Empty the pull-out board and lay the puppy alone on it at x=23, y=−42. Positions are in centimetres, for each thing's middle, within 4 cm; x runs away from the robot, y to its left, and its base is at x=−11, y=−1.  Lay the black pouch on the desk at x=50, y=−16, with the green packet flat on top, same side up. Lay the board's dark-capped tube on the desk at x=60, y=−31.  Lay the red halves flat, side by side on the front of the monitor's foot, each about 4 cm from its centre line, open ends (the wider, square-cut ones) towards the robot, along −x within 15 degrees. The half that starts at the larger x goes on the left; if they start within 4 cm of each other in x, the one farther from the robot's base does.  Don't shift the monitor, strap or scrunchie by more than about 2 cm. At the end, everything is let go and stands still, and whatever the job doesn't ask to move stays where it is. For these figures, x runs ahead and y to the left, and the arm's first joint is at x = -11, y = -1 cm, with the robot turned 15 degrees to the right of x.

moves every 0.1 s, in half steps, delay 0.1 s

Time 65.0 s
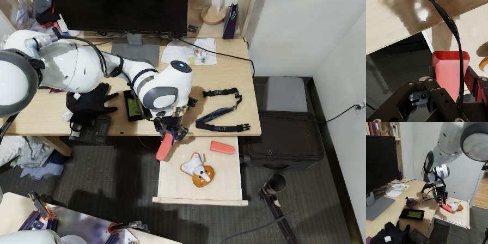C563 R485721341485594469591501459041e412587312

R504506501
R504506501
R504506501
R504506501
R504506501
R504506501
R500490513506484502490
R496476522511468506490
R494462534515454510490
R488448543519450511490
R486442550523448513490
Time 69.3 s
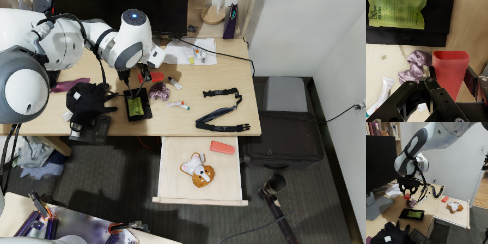C563 R459703409494599515462483591041e418578307

R491512571514444484490
R491514571514444484490
R490514573514444484490
R488516572514446484490
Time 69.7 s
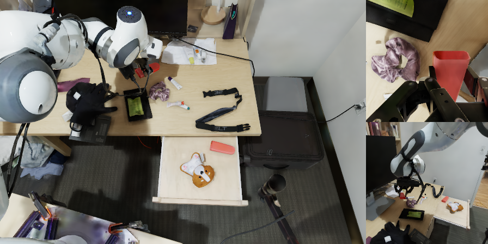C563 R456703417495598520438481576041e420581309

R490518573515446482490
R490520573515446482490
R490522573516446480490
R490526573516446480490
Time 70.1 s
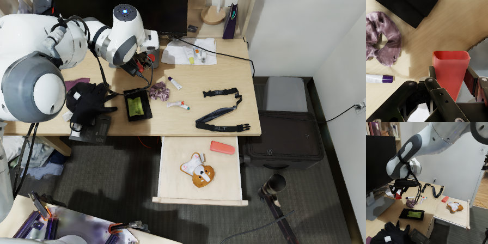C563 R453703426496597525419482555041e421585311

R490528573516446480490
R489534570515446478490
R491538571515446478490
R491544569515446478490
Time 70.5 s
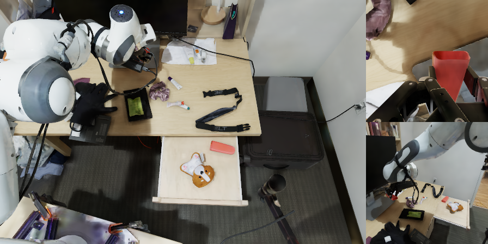C563 R450706434497595531406488531041e422591314

R490548567515446478490
R496560563513458481490
R497564559512470485490
R499564553510478489490
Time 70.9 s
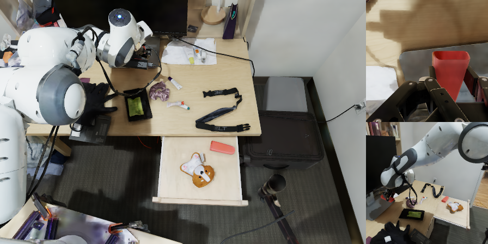C563 R448711440498594535400496507041e423599316

R502552546507484492490
R502544541507490494490
R504536536506494496490
R503534531505496498490
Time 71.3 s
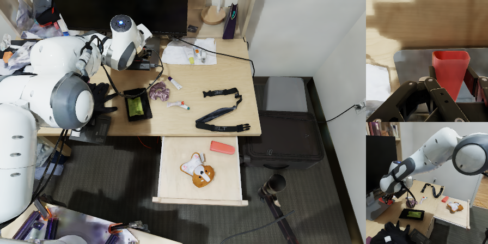C563 R448718445499593536400499501041e424608319

R503532527505496498490
R502530524
R502530522
R501528522
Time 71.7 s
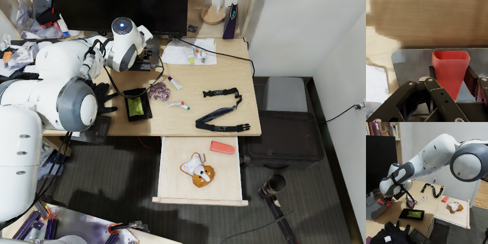C563 R448721447499593538400499500041e424613319

R501526520
R501522515
R500518511
R499514508
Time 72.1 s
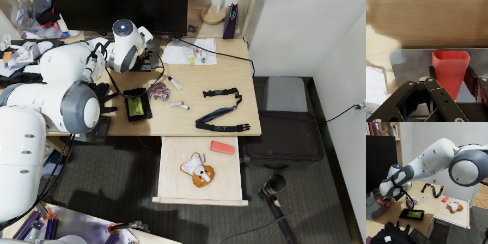C563 R448724448500592539400500500041e424616320

R499510508
R500510506
R498510506
R499510504
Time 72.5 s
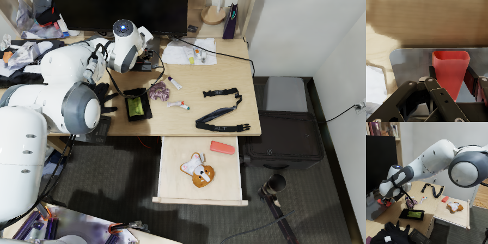C563 R448724449500592539400500500041e424617320

R499508504
R499504502
hold
hold
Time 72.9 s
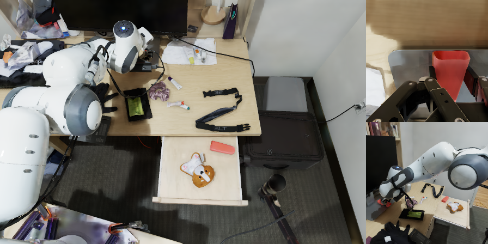C563 R448725449500592539400500499041e424619320

hold
hold
hold
R499500497498500499521
R499500497498500499521
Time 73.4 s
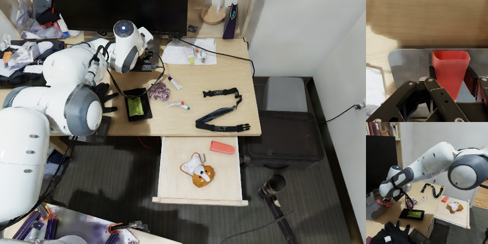C563 R448725450499592539400500499041e424619320

R500500500498500499521
R500498500500500500513
hold
hold
